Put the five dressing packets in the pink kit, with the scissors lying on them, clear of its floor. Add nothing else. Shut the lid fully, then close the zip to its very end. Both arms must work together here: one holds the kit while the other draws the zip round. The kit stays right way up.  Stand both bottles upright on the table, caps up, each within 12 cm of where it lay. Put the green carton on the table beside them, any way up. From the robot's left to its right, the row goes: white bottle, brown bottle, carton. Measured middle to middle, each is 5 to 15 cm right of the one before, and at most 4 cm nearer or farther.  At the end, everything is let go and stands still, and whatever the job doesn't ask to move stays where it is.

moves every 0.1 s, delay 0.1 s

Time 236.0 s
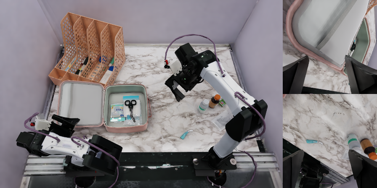C560 R548692363482597516568500573086 L422711332508557582549426546067

L506463500502509523494
L511462499502511525492
L514463498501511526495
L517464497500511526493
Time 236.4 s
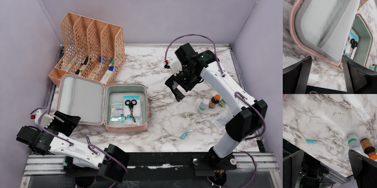C560 R548692363482597516568500573086 L426700332505554584569437537058

L519465497500511525495
L517467498499508523492
L515469499499506521495
L512470503499503521493
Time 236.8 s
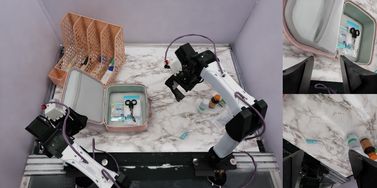C560 R548692363482597516568500573086 L438693330513557581587454518050

L505468509501498523500
L501464517506492525495
L498459525512485525500
L505456531516486526500
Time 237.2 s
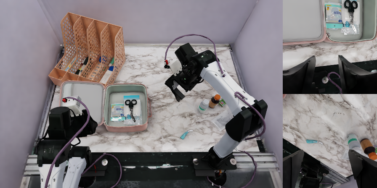C560 R548692363482597516568500573086 L447692325520568571596471501045

L516455533518490527500
L524457534521492527500
L527459535523493525500
L526466535522493520500
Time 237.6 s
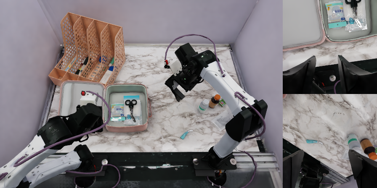C560 R548692363482597516568500573086 L458688328510571570599501485045

L520471533520493515500
L525475528518499512504
L532477524516504511500
L536484523514507513505
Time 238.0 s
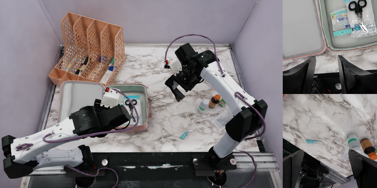C560 R548692363482597516568500573086 L465689334495568573596525484047

L539487524513508513500
L541491524513510513500
L542493524513511512500
L541496523512512512505
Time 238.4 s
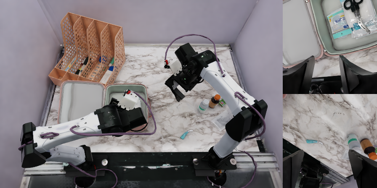C560 R548692363482597516568500573086 L474694336489567573585544472049

L540498523512512512505
L539501522512512512506
L539504522512513512500
L537506521511513511500
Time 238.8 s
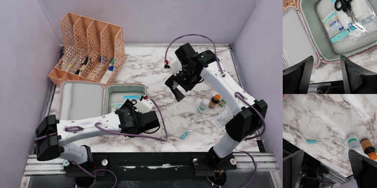C560 R548692363482597516568500573086 L482702339486567573570559460056

L535509520511513512500
L530507518511511510500
L526506517511510509500
L521505515511509508506
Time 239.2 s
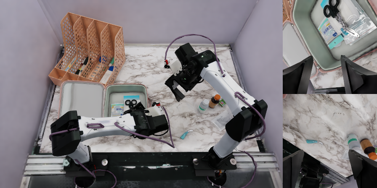C560 R548692363482597516568500573086 L488710341485566573554568450056

L518506515511509507506
L514501513511506504505
L511495511511504501500
L512489501511501498500
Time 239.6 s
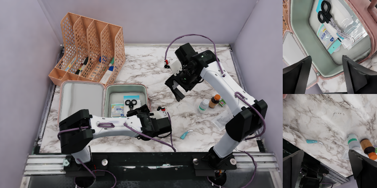C560 R548692363482597516568500573086 L491714343485565574544572446061

L512489490511500497500
L512487481511500497500
L512486478510499496500
L512486483508497494500
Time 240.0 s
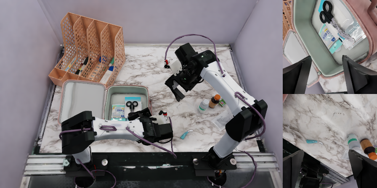C560 R548692363482597516568500573086 L492714337485562577539575446061

L512473487508496492500
L512461488507496492500
L512463492507497492500
L509471497507498493500
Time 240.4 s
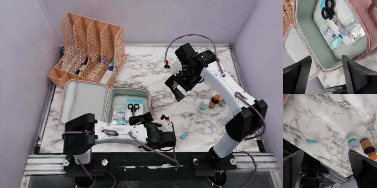C560 R548692363482597516568500573086 L494709332486562577541574447061

L504482502507498494500
L505486503507498494500
L508486504508499493500
L508486504508499493500
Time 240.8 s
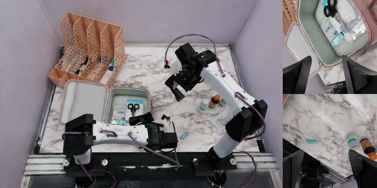C560 R548692363482597516568500573086 L493708331484562576541575448061

L509486505508499493500
L508487505507500494500
L506489505506500496500
L503492504504500498500
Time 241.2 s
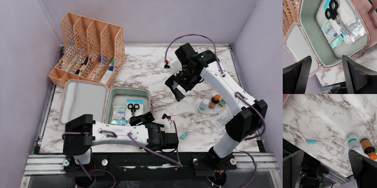C560 R548692363482597516568500573086 L495706332486560579545575451061

L502495503503500499500
L501497502
L499499500
hold
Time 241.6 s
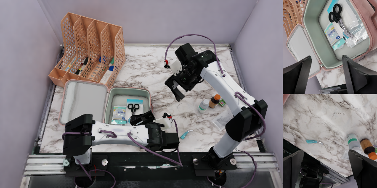C560 R548692363482597516568500573086 L495704333487557581546576454061

hold
hold
L489488508498495497527
L480475516497489494527
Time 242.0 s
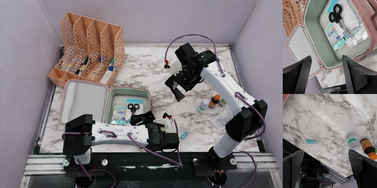C560 R548692363482597516568500573086 L495704333487557581546576454069

L468477522494483491519
L461485525490478490500
L469500515490484494500
L473509509487486495500
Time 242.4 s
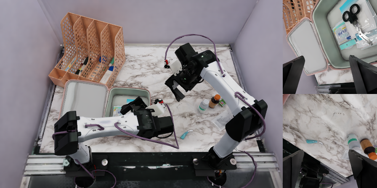C560 R548692363482597516568500573086 L485695342478561576562569463088

L476512507486486493500
L470512508485483490500
L465510510486481488500
L466510505487482486500
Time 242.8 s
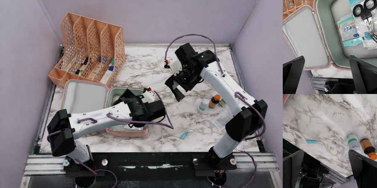C560 R548692363482597516568500573086 L476695346471568567573561470088

L467512501486483486500
L468515499486483486500
L469517498486483486500
L471518495487484485500
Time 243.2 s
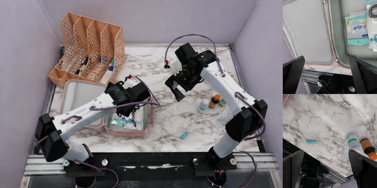C560 R548692363482597516568500573086 L464694349469577556586547483088

L473517494487484484500
L475516492489484483500
L477515493490485482500
L479515491491485482500
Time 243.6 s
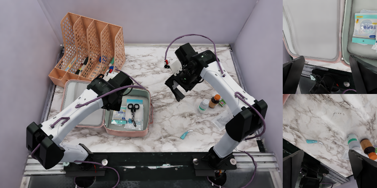C560 R548692363482597516568500573086 L454694349470583547593536498088

L481515491492485481500
L483514491494486480500
L484514490495485479500
L486513490497486479500
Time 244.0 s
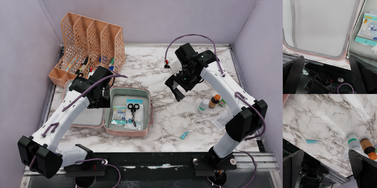C560 R548692363482597516568500573086 L443694346475589538596519520088

L489512491498486478500
L492512492500487478500
L493512493501487478500
L495512494503488479500
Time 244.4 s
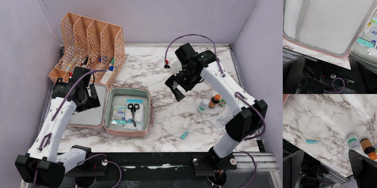C560 R548692363482597516568500573086 L435694342482592536592503540088

L496511495504488479500
L497510496506488479500
L498509496507488479500
L499509497509488479500
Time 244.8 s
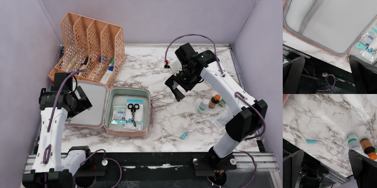C560 R548692363482597516568500573086 L429695337488592538581487558088

L500508499510488480500
L501508500511489481500
L501507502513489481500
L501507503514489482500
